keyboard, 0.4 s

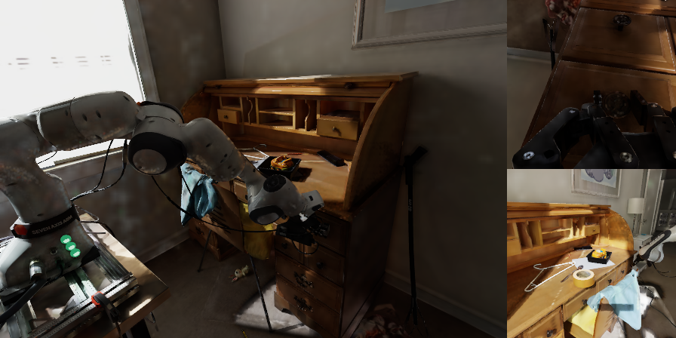R 212 599 775, 51 81 30, -70 18 69, 33. Camera 666, -3 38 93, 100 7 0

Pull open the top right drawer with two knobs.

> a29 r1 s30 k1 j1 x33
